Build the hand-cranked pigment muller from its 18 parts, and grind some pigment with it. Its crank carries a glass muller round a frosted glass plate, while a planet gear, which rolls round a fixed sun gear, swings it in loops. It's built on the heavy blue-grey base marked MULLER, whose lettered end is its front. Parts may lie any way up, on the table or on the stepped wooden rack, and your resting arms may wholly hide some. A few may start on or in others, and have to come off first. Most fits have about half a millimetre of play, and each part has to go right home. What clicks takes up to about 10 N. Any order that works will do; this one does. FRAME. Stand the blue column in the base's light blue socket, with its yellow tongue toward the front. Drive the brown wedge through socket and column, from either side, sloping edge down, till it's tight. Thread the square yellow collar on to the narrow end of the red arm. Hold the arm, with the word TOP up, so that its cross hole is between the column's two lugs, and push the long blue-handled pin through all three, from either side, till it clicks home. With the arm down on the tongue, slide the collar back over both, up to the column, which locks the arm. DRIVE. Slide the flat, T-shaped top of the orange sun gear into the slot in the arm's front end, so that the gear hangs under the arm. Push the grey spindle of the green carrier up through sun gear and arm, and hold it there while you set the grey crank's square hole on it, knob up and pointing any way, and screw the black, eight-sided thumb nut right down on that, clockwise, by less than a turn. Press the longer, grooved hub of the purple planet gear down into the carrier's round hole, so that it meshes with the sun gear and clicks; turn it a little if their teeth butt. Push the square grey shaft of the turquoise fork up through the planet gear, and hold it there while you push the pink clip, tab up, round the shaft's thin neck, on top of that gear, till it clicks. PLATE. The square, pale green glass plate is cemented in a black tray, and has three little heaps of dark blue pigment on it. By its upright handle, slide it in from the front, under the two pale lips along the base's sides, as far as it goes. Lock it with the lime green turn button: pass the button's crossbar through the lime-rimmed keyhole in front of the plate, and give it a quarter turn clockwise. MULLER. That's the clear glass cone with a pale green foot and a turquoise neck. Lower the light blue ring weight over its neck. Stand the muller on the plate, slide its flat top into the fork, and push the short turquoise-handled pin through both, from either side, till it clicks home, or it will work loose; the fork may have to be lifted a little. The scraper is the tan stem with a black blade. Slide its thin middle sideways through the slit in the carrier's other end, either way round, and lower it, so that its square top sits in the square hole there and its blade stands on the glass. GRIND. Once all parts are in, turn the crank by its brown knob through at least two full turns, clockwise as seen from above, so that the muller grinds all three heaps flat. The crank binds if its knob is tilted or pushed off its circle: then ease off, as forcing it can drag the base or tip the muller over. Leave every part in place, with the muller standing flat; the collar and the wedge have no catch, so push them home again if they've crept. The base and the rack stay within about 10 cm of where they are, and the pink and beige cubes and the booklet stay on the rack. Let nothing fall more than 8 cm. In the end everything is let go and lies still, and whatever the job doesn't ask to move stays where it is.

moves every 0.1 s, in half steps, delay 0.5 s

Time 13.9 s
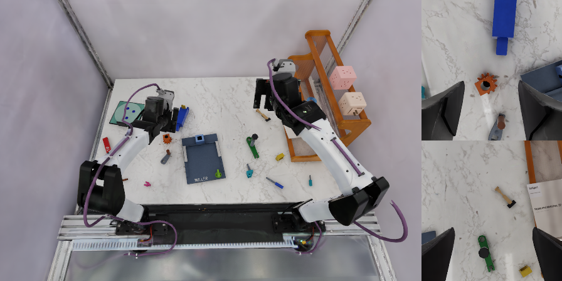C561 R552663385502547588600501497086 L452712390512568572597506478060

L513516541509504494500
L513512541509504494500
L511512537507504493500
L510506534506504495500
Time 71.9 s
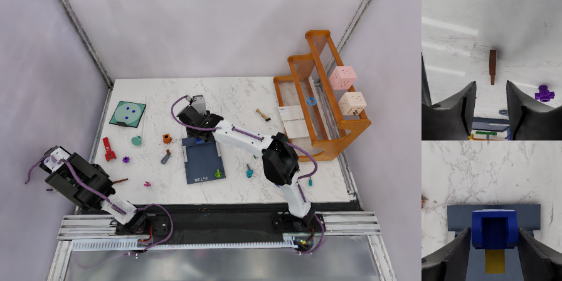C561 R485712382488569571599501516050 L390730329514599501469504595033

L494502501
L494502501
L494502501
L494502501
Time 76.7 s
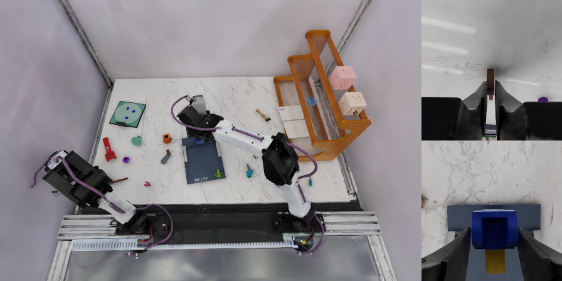C561 R485712382488569571599501516050 L390737330514599503469501595007

R509484455523500502500 L565450536498502499493
R504462466525502505500 L570460529
R504454469529504508500 L586468523495500489493
R509460470531504507500 L593470521492496487493
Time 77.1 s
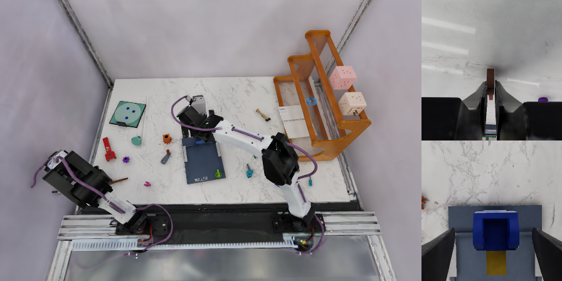C561 R485715382488569572599500516085 L390737330514599503469501595007

R517472461531504504500 L605468527493498485493
R516476453534504504500 L613466530494498484493
R511472449537504506500 L612464529494496484493
R512472448541506507500 L609462529493494483493
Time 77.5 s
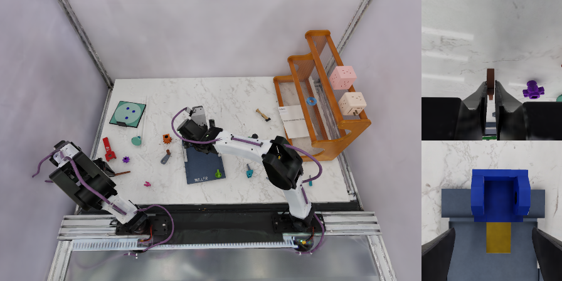C561 R484716375487564576598499518085 L394732338508599506473497596007

R507472451544506506500 L608460531494494484493
R502474458544506506500 L606460530494492484493
R499474463546506508500 L605464524493492483493
R494478469544506506500 L603466523490494483493
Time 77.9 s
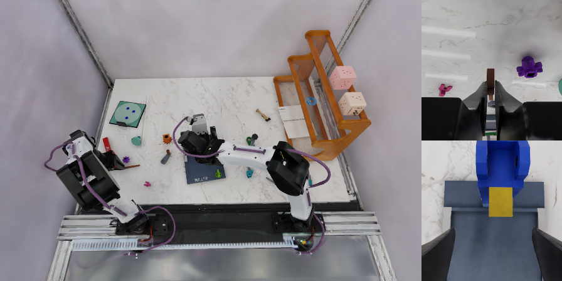C561 R486718367486555582598497518085 L406730346510599506477497597007

R491484474544506506500 L603468523490494483493
R486492478543504505500 L603472523487494484493
R487508484536504501500 L603486520485496483493
R489512485530504499500 L601494519484496484493
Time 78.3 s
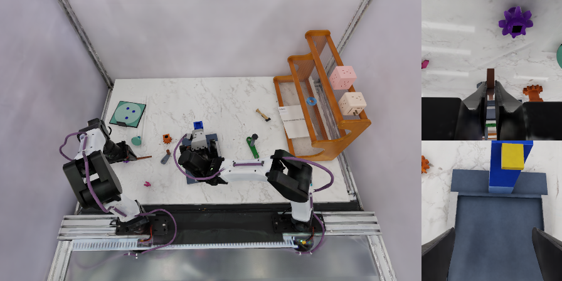C561 R484718358484540590598495520085 L419726355512599508480495598007

R489506488529504501500 L600500518484498484493
R494500488523504502500 L597506521485498483493
R498502489520504499500 L595510525487500484493
R502502490517502497500 L584514522489500485493
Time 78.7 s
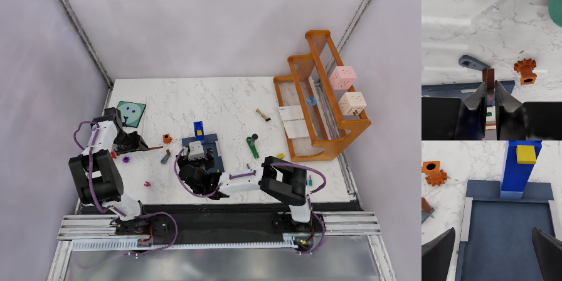C561 R480718354482521596598495520085 L431721364515598511481492598007

R507500490511502498500 L575524518490500486493
R508502491505502496500 L565530511491498489493
R508502491 L552530502491498489493
R510506492502500494500 L544530496490498490493
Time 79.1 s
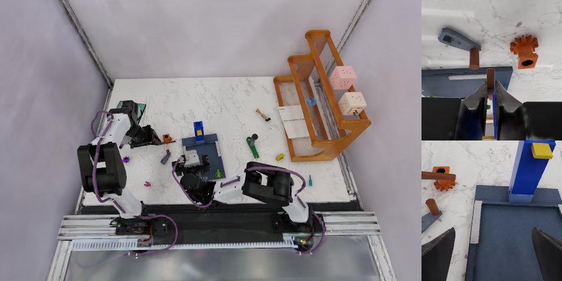C561 R476719353482510598598494519085 L444722370519598508484495599007

R508506491502500494500 L536526491491498492493
R508506491502498494500 L532528486488498492493
R508510491500498493500 L531526480487498494493
R507512493500498493500 L528524473486498493493
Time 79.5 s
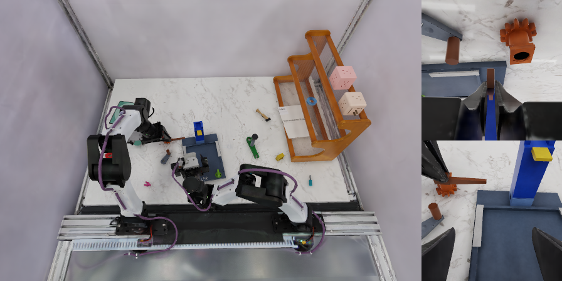C561 R476719353483505598598495517085 L452727376522597508485495599007

R505508496 L528522471485498494493
L529520469485498494493
L530524467483500493493
L531526466482500495493
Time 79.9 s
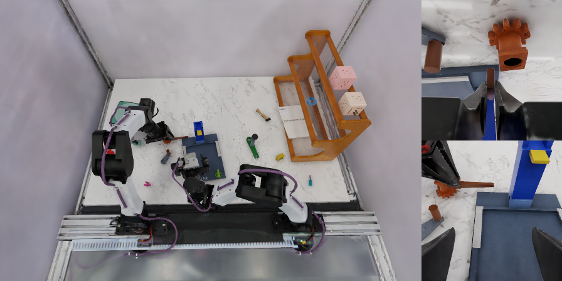C561 R476718353483504598598494518085 L454730380523597510485493599008

L528522466482500495493
L525516464485500494493
L522510464485498494493
L518508464485498494493
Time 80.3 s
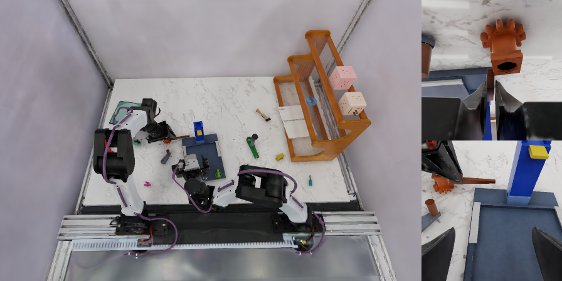C561 R477719352482505598598492518085 L456732381523597511484492598008

L517510461483500496493
L519510459482500495493
L516510460483500496493
L511508466485500497493
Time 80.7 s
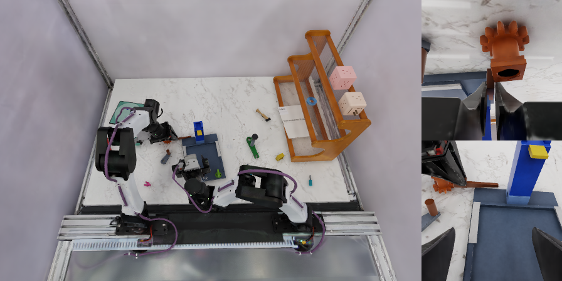C561 R477719352482505598598492518085 L457734382523597511484493599008

L504506473490500498493
L501502488
L498500496
hold
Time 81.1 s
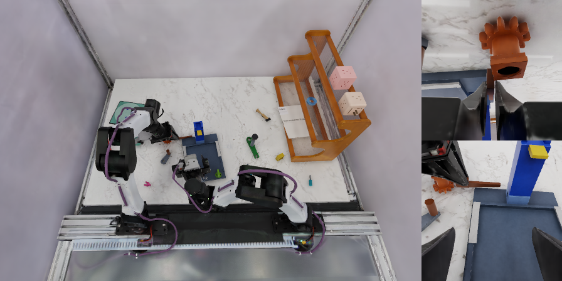C561 R477719352482505598598492518085 L459734381525596509484494599008

L498498503
L498498503
L498498503
L498498503
